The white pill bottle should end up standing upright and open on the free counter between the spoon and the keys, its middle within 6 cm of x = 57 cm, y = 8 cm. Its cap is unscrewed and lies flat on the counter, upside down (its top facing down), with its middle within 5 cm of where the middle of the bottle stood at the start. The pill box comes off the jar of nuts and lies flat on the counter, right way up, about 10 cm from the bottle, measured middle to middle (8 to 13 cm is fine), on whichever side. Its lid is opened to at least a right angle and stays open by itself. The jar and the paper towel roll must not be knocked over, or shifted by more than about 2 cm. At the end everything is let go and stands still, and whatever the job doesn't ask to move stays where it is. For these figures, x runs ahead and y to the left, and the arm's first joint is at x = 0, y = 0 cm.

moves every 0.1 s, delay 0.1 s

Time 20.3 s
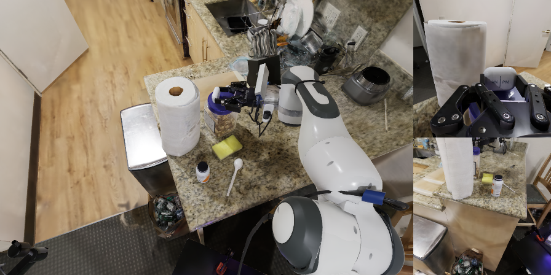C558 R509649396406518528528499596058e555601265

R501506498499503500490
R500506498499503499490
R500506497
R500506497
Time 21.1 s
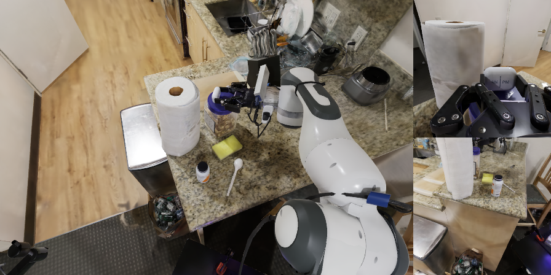C558 R509649396407518531532499595058e555600263

R500506497
R500506498
R500506498
R500506498
R502506497
R505506496
R507506496
R509506495
R510506494
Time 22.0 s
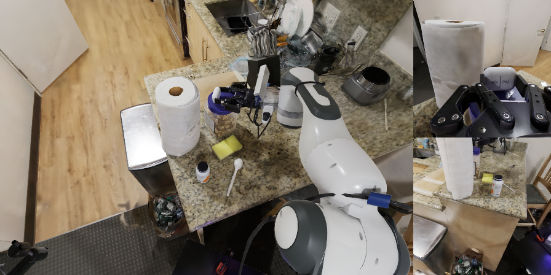C558 R509649396407519532532499595058e555600263

R512506494
R513507493
R513507493
R510507494
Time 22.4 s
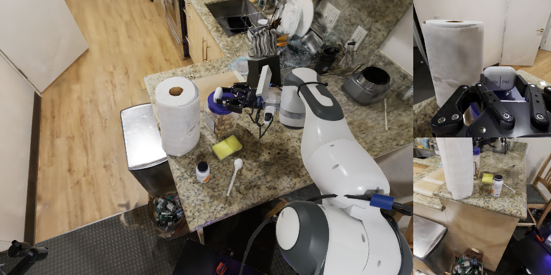C558 R512649395407519532533499594058e555599262

R507507495
R503503496499498499490
R500500497498498498490
R500498497497498492490
R500497497495498487490
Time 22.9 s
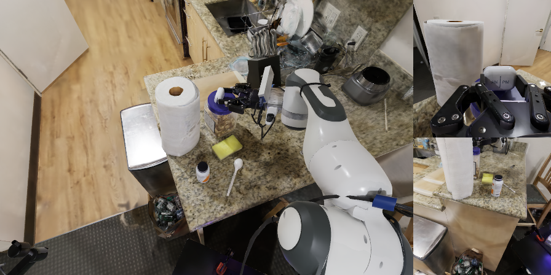C558 R512649395407519532533499594058e556599261

R501499497494498485490
R502502498493498485490
R504503498494498486490
R506504499494499488490
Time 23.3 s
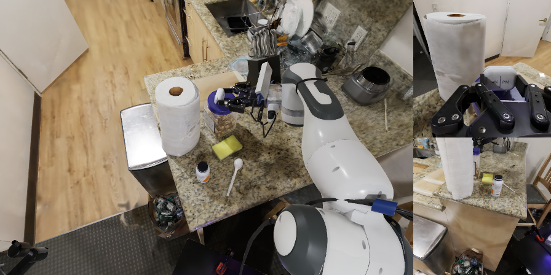C558 R513649393410531531532498595058e553596260

R509504500493499486490
R510504500492499485490
R511503500492499483490
R511502500492499483490
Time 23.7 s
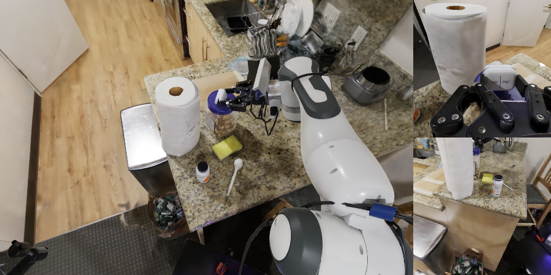C558 R515649392414541530532498595058e551595259

R509502501493499486490
R508501501493499486490
R509499502493500486490
R507498503494500487490
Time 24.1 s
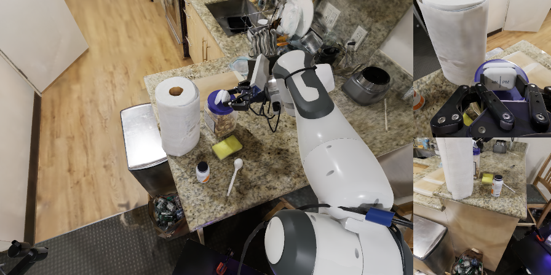C558 R518650391421556527531498595058e548593258

R505497503495500491490
R504496504496500495490
R503496505496500497490
R503496505497500498490
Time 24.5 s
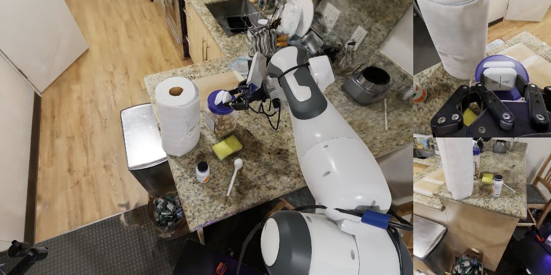C558 R518651391425561526531498595058e547593258

R502496505497500498490
R501496504
R500496504
R500495503
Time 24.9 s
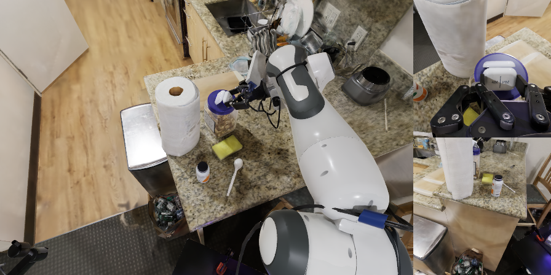C558 R519651391427564525532499595058e547593258

R500496503
R500496502
R500497501
R499497500
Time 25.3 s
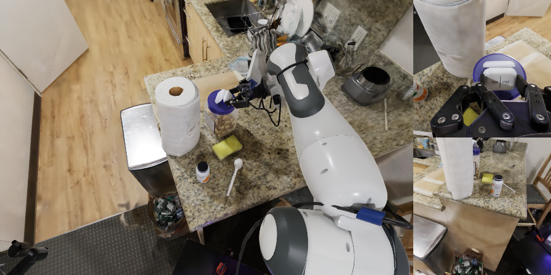C558 R519650392426563524531500595058e547594259

R499498499
R499499499
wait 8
R500492499499500498490
R501485498498500495490
R508479493496499487490
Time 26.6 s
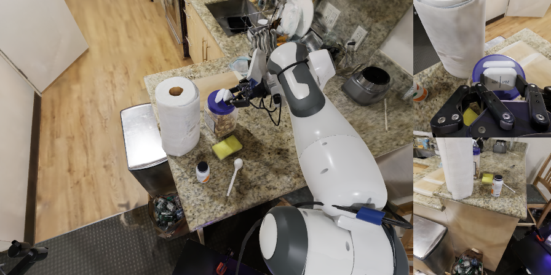C558 R519649392427564524531500595058e547594259

R516476489495497481490
R526477482494495477490
R535480477494493476490
R530487482495495482490
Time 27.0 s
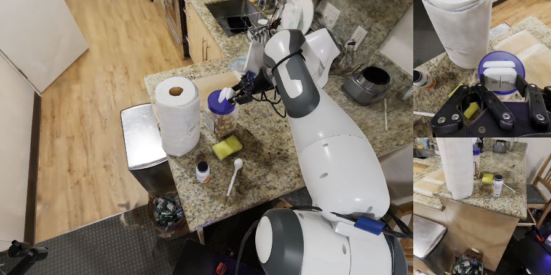C558 R523643388438576517527500596058e545593259

R533492480496494482490
R535497477496492481490
R529499481497493484490
R529499479498491482490
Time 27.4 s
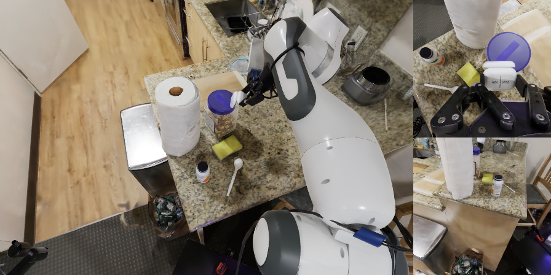C558 R533641380454588509521501598058e544592258

R530500476498489480490
R532503471498486477490
R532504468498484476490
R531508465499483476490
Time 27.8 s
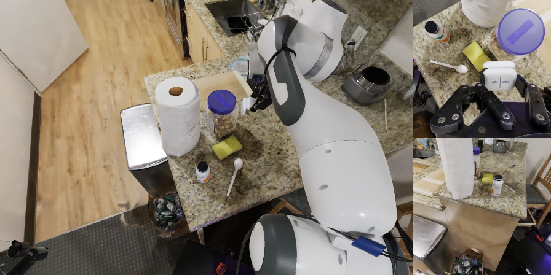C558 R541641374472596503512500599058e541590255

R530512461500482476490
R529516459500482476490
R528518459502482475490
R527520460503483475490
